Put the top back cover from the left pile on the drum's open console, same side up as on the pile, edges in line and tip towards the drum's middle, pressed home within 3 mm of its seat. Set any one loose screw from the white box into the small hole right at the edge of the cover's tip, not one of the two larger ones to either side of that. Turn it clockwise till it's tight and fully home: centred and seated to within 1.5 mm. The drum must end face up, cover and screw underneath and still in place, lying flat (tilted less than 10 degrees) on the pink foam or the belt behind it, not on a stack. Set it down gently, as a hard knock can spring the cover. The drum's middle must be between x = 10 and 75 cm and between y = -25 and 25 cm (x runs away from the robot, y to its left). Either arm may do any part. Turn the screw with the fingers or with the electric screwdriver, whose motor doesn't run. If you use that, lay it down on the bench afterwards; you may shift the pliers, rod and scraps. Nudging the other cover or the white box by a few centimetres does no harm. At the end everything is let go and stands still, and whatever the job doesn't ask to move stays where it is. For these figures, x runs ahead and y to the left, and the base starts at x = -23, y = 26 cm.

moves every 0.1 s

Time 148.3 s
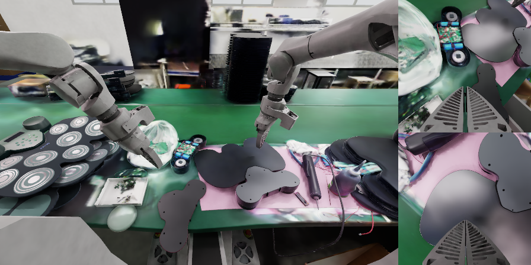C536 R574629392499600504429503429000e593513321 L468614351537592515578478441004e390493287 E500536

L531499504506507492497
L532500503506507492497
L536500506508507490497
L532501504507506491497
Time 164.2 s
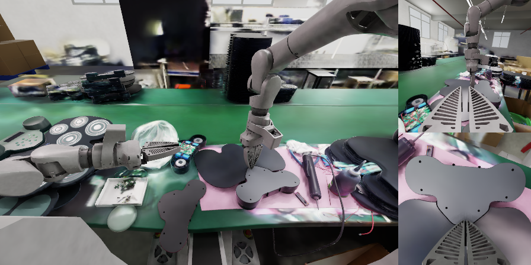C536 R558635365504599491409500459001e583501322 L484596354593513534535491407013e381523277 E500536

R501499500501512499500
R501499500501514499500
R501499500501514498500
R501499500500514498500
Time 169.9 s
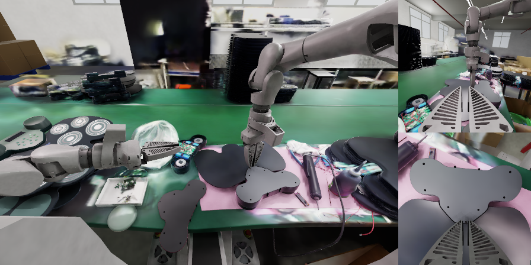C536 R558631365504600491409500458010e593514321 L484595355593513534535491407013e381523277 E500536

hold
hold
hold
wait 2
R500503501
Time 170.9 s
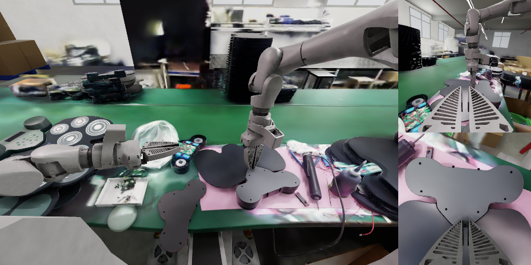C536 R558634364504599490409499458010e592515322 L484596355593513534535491407013e381523277 E500536

R500501503
R500500503
R502501501
R502502501
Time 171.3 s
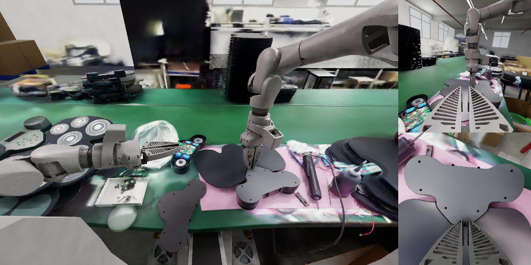C536 R558634365504600491409499458010e591513322 L484595355593513534535491407013e381523277 E500536

R502502501e494492502
R502502500e494491502
R501501501500499498495
R501502501500500499495
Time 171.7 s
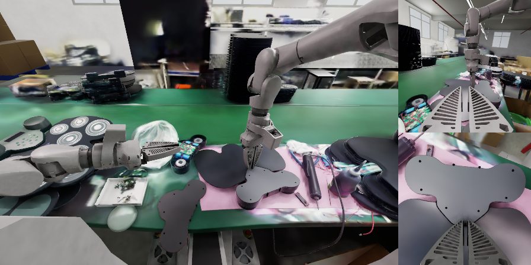C536 R558635365504600491410500457005e590511322 L484596355593513534535491407013e381523277 E500536

R501502500500500499495
R501501499
R501501499
R501501499
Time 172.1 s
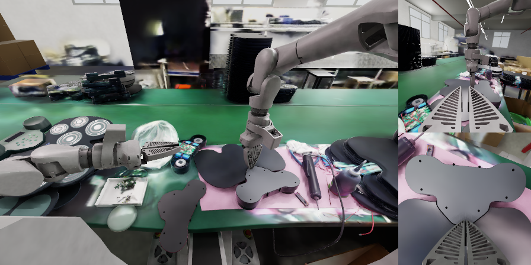C536 R558635365505600491410500457001e590511322 L484595355593513534535491407013e381523277 E500536

R501501499
R501501499
R501501499
R501501499
R501501499
R501501499
R501501499
R501501499
R501501499
R501501499
R501501499
R501501499
R501501499
R501501499
R501500500
R501499500
R501499500500506499500
R501499500500512499500
R501499501501515499500
R501499501501515498500e498488499
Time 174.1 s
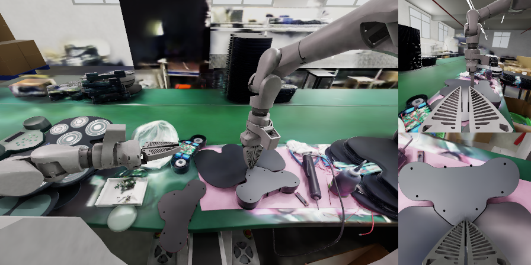C536 R558635365504600491404501474001e590509322 L484595355593513534535491407013e381523277 E500536

R501499501501514498500e497489499
R501499501501513498500
R501499501500514498500
R501499501500514498500
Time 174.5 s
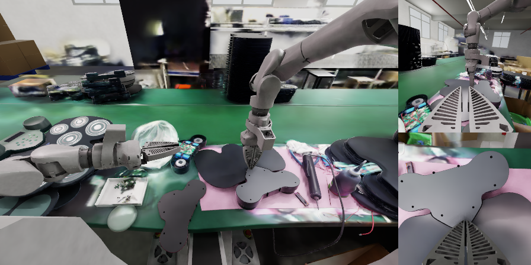C536 R557635364504599490400503494001e590506321 L484596355593513534535491407013e381523277 E500536

R501499501501514498500
R501499500501514498500
R501499501501515498500
R501499501501515498500
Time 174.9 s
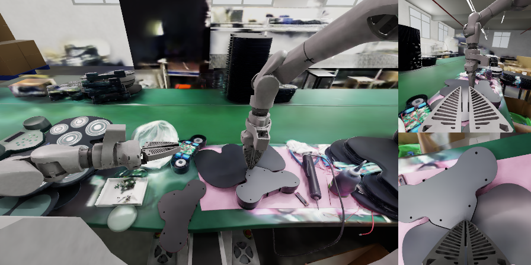C536 R557635364504599490401506514001e591503320 L484595355593513534535491407013e381523277 E500536

R501499500501515498500
R501499500501515498500
R501499500500515498500e506500498
R501499500500515498500e507502498
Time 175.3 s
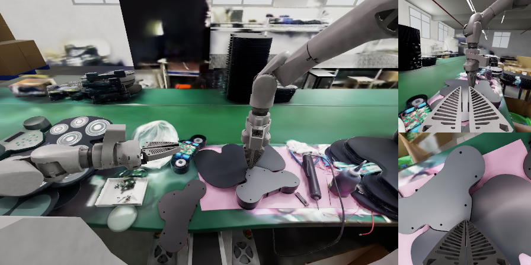C536 R557634364505599490407508535000e593502319 L484595355593513534535491407013e381523277 E500536

R501501500500515498500
R500501500501514499500
R500500501501514499500
R500500501501515499500
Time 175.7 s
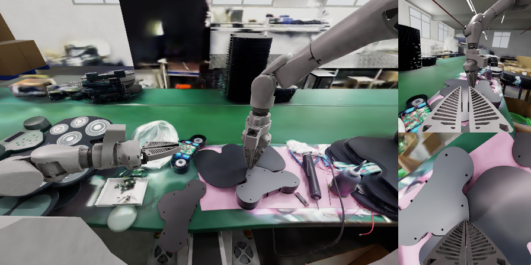C536 R556634363505599490416509553000e594501318 L484595355593513534535491407013e381523277 E500536

R500500501501515498500
R500500500501515498500
R500500500501515498500
R501500500500515498500e504501499
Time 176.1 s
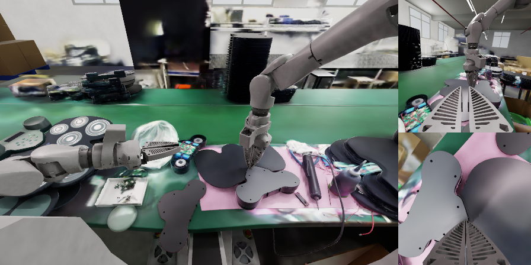C536 R556634364505599490429510570000e594500318 L484595355593513534535491407013e381523277 E500536

R501500500500515498500e504503499
R501501500500515499500
R500501499501515499500
R500500499501515498500
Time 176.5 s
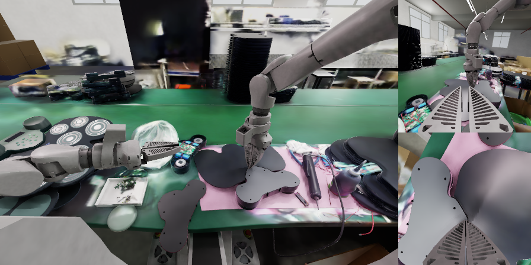C536 R555634364504599490446511583000e595500318 L484595355593513534535491407013e381523277 E500536

R500500499500509499500
hold
hold
hold
R499500499500500500512
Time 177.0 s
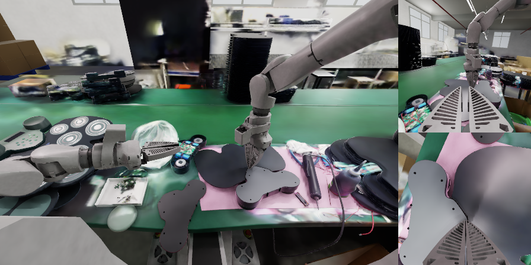C536 R555634364504599490450511586000e595500317 L484595355593513534535491407013e381523277 E500536

R499500499500500500512
R499500500500500500511
R498500502500500500507
R498500502500500500506
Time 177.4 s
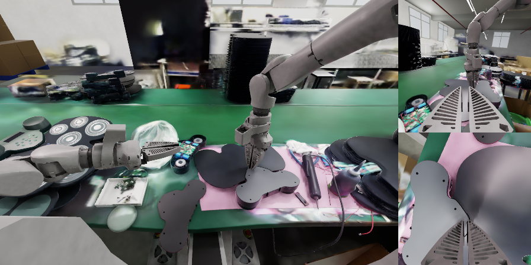C536 R556634363505599489450512586007e595500317 L484595355593513534535491407013e381523277 E500536

R498501502501500500505
R498501503
R498501503
R497495503
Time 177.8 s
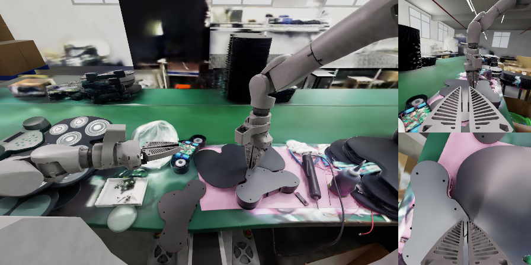C536 R556634363505599489450512586008e595500317 L484595355593513534535491407013e381523277 E500536

R497489504
R498490504500488502500
R498494502499476503500
R499498501499471503500
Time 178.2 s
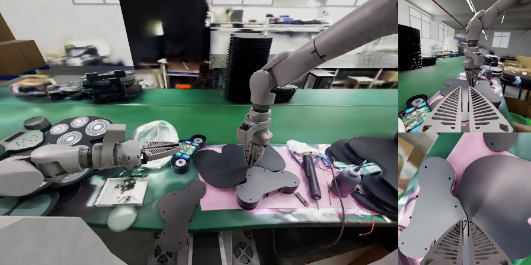C536 R555631364505599491432510573010e596500317 L484595355593513534535491407013e381523277 E500536

R501500498498471503500
R501501498498471503500e505514502
R500501499498471503500e504516503
R499502498498471503500
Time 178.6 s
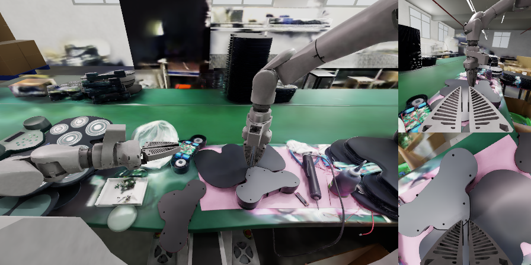C536 R557631364505599491408508539010e597504318 L484595355593513534535491407013e381523277 E500536

R499502498498471503500
R498501498498471503500
R498500498498471503500
R498500498498471503500
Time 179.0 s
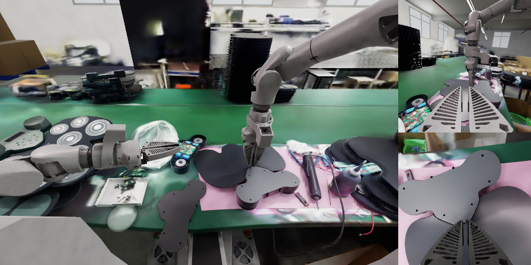C536 R558631365505600492400505498010e595508320 L484595355593513534535491407013e381523277 E500536

R499501497498471503500e495521506
R499502497497471503500e495523506
R502504495497471503500
R501503494497483501500
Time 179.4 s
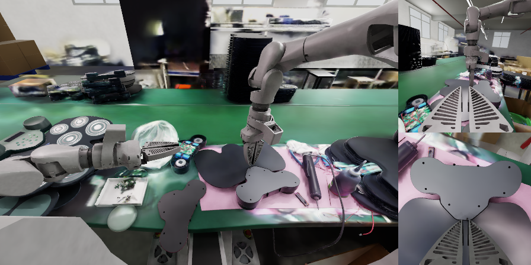C536 R558631367504600492409501460010e593515321 L484595355593513534535491407013e381523277 E500536

R500503492498496500500
R500501498
hold
hold
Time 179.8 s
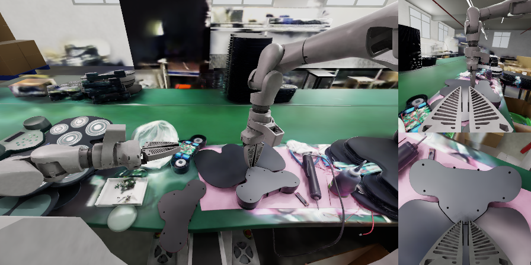C536 R558631365505600491409500458010e593516321 L484595355593513534535491407013e381523277 E500536

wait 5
R499503500
R499506500
R499508499
R500509499
R500507499e495495502
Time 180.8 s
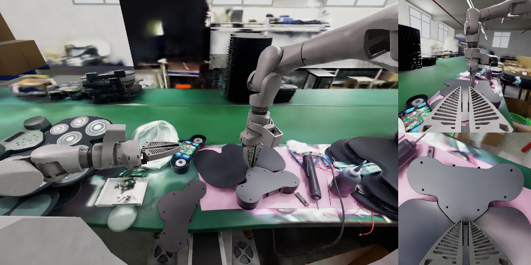C536 R558634365505599491409501458010e593516322 L484595355593513534535491407013e381523277 E500536

R500505499e494491502
R499500503
R499501502
hold
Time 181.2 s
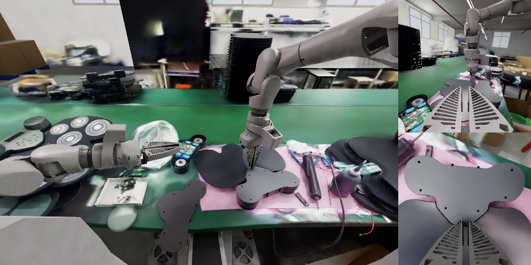C536 R558635365505600491409500458010e592514322 L484595355593513534535491407013e381523277 E500536

R501502500
R501503500e496493501
R501502500500500500495e496493501
R501502500500499500495
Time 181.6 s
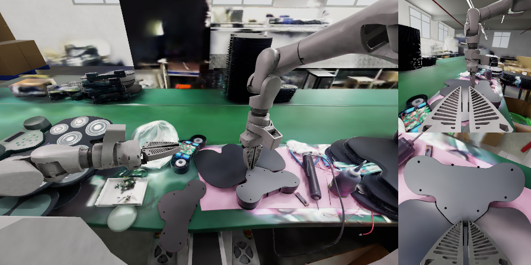C536 R558635365504600491409500458007e591512322 L484595355593513534535491407013e381523277 E500536

R501502500500499500495
hold
R500500499
hold
R501500499499500500508
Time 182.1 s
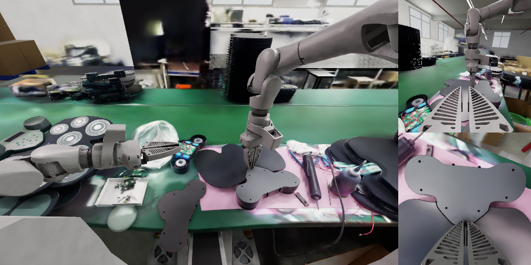C536 R558635365504600491409500458004e591512322 L484595355593513534535491407013e381523277 E500536

hold
hold
hold
hold
R500499500
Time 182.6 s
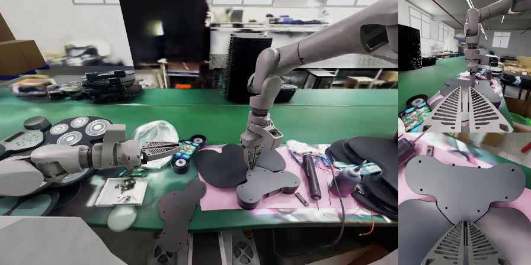C536 R558635365505599491409500458004e591512322 L484595355593513534535491407013e381523277 E500536

R499498500
R499498501500506499500
R498499501501512499500
R499498503502514499500
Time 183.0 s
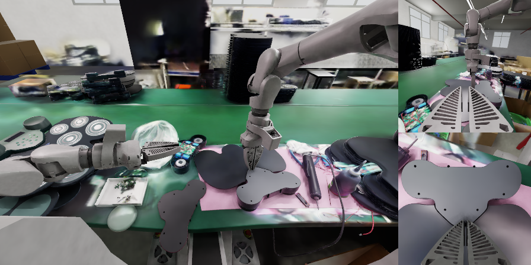C536 R558635364505599490405501468004e591511322 L484595355593513534535491407013e381523277 E500536

R500498504502514499500e499487499
R500498504501515498500e498488499
R499498504501514498496
R500499504502514498500
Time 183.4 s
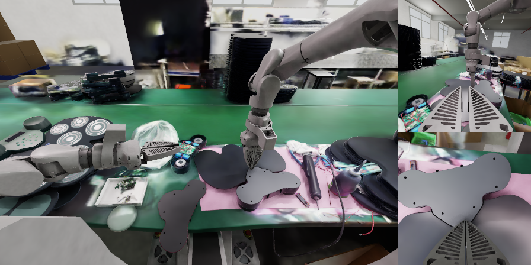C536 R557634363505599490401503488000e591508321 L484595355593513534535491407013e381523277 E500536

R500499504502515498500
R501499503501515498500
R500500500500500500500
R500500500500500500507
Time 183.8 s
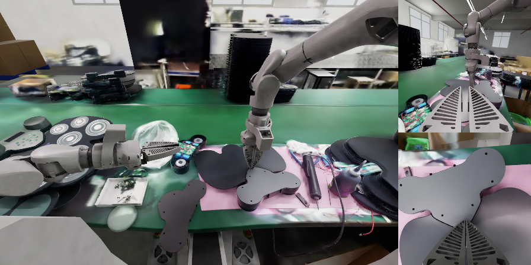C536 R557634364505599490400505499000e591506321 L484595355593513534535491407013e381523277 E500536

R497500499
hold
hold
hold
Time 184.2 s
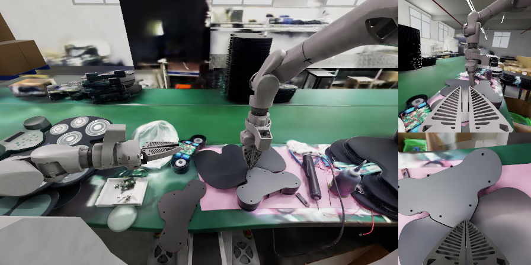C536 R557634363505599490400505501000e591506321 L484595355593513534535491407013e381523277 E500536

hold
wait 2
R500499500500500500514
R500500500500500500514
R500500501500500500511
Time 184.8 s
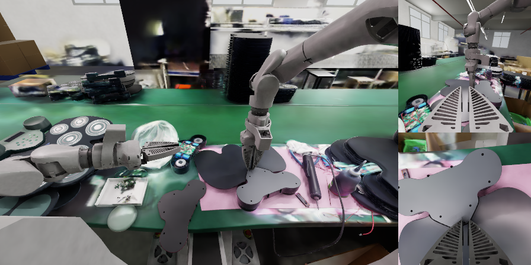C536 R557634363505599490400505501012e591506321 L484595355593513534535491407013e381523277 E500536

hold
hold
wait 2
R500493500
R500487501
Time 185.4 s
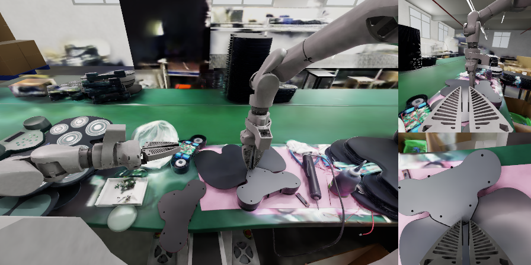C536 R557633363505599490400505501013e591505321 L484595355593513534535491407013e381523277 E500536

R500489502
R500495502
hold
hold
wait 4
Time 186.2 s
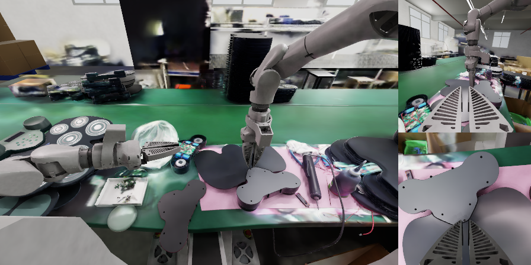C536 R557631364505599490400505501013e592503320 L484595355593513534535491407013e381523277 E500536

R500491501503503502512
R499483502506506505512
R497484507510509508509
R498491509512511509500
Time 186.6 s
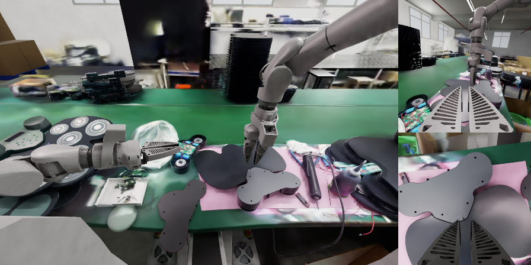C536 R556627364497600499401497510024e600497314 L484595355593513534535491407013e381523277 E500536

R497494509513512510500
R497494509513512510500
R496493509513512510500
R496493508513512510500e539511465
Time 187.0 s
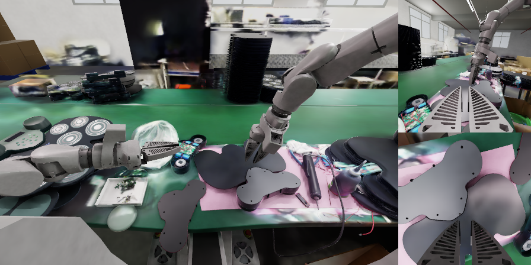C536 R555626367486598517405482524025e614495301 L484596355593513534535491407013e381523277 E500536

R496493509514512510505e539519463
R496493508513513511505
R495493508513513511505
R495492509514512511500
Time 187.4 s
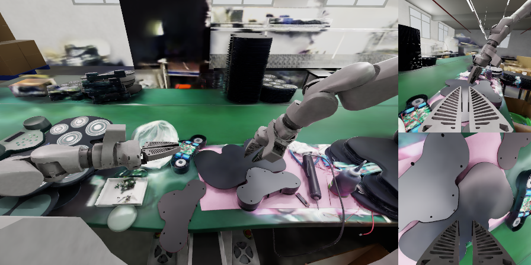C536 R553625369478590537413464535029e626503287 L484596355593513534535491407014e381523277 E500536

R495492508513512511500e525541460
R495492509513512511500e522547460
R496495506512513511500
R497497504512513511500
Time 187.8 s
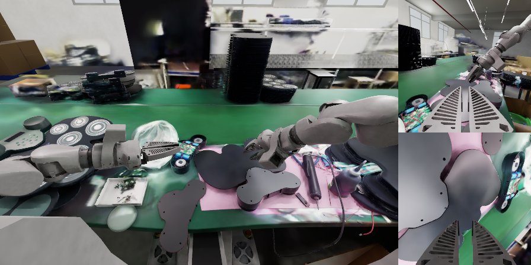C536 R552623372474578556426446540030e633517274 L484596355593513534535491407014e381523277 E500536

R497495506512513511505
R498496505512513511505
R498498503512512510505
R499502500511512510500
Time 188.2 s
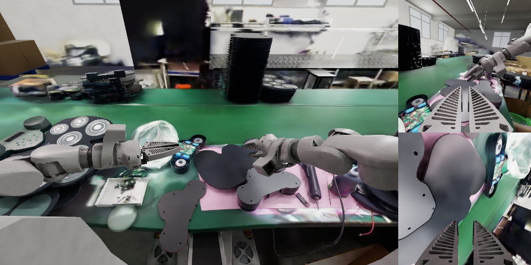C536 R550619377474562574442429539034e634527268 L484596355593513534535491407014e381523277 E500536

R499502501511512510500
R499505498510512509500
R499508495509512509500
R498511493509512509500
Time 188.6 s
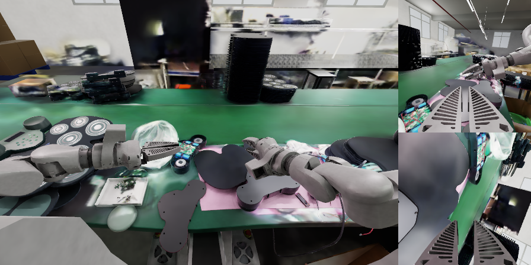C536 R549615381481543588459415533035e632538274 L484596355593513534535491407014e381523277 E500536

R498512492509511509506
R497514491508511509506
R500514492508512509505
R505519490509514510500e472592437
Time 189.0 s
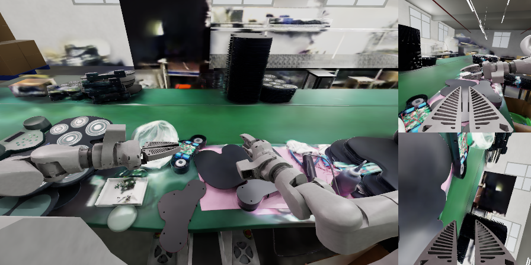C536 R546611384486528595473407523040e626559272 L484596355593513534535491407014e381523277 E500536

R508520489510517511500e459595430
R511520489512519513500e447593428
R514521486512521514500e437586428
R515523484512521514500e430574431
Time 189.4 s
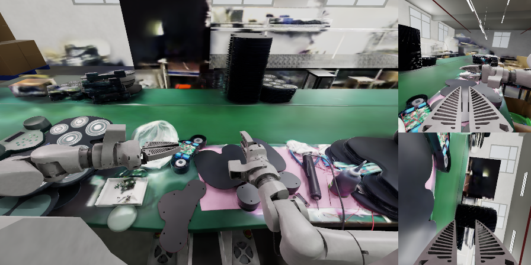C536 R547608387501508600489401508040e613583257 L484596355593513534535491407014e381523277 E500536

R513526475509517513505e438552433
R504527467504509510505
R503517465499499505500
R507512463495492501500e528477454
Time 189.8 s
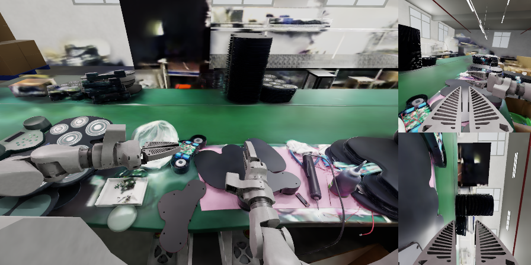C536 R549614377508503600501400503043e601593238 L484596355593513534535491407014e381523277 E500536

R508506471496491499500e528475461
R505511466495491499500
R508510463495492499500
R509508460495491498500
